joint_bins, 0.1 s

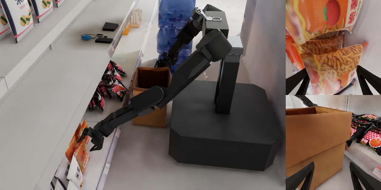R joints -25 56 81 -47 -31 31 -69, 323 -393 254, 57 81 -17, 82 -57 -1, 64. L joints 49 -23 -44 16 -45 -16 3, 626 432 234, 69 15 -71, -72 -3 -70, 80. Camera 155 1563 1371, 12 -82 -56, -99 -14 0

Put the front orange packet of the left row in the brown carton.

128 128 128 128 128 128 128 166 128 128 128 127 128 128 128 204
